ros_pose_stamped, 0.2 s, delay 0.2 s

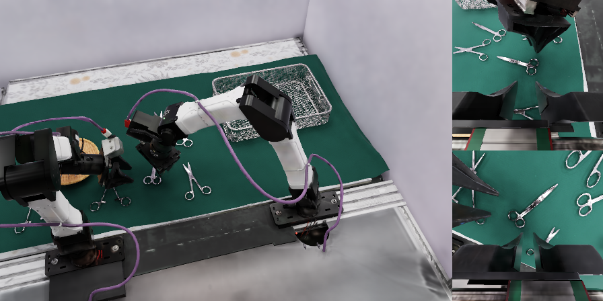R 202 70 50, 35 24 -91, 57 -82 0, 22. L 215 166 46, 8 -90 -43, -100 -6 -5, 43. Camera -510 49 1008, 60 -14 -78, -23 -97 0
right_pose: {position: {x: 0.2021, y: 0.0703, z: 0.0501}, orientation: {x: -0.931, y: -0.292, z: -0.207, w: 0.065}}
right_gripper: {position: 0.0221}
left_pose: {position: {x: 0.2146, y: 0.1664, z: 0.0465}, orientation: {x: 0.609, y: -0.588, z: 0.401, w: 0.350}}
left_gripper: {position: 0.0427}

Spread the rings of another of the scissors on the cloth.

right_pose: {position: {x: 0.2024, y: 0.0694, z: 0.0472}, orientation: {x: -0.932, y: -0.292, z: -0.205, w: 0.061}}
right_gripper: {position: 0.0223}
left_pose: {position: {x: 0.2023, y: 0.1512, z: 0.0505}, orientation: {x: 0.573, y: -0.594, z: 0.392, w: 0.405}}
left_gripper: {position: 0.0429}
